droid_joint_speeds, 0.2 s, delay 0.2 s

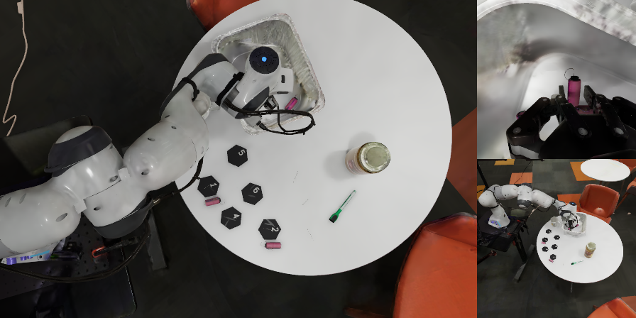R joints -3 70 27 -70 -35 131 5, 705 204 18, 0 -1 -100, -45 89 0, 38. Camera 564 -71 1207, 2 9 -100, 96 -28 0

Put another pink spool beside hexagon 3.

[0.00, 0.00, 0.00, 0.00, 0.00, 0.00, 0.00, 1.00]
